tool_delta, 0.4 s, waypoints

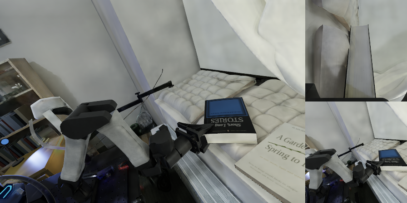R 70 371 379, 80 7 60, 7 -100 2, 44. Camera 457, -18 42 89, 92 39 0

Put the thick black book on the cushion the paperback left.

R507542500495500500456
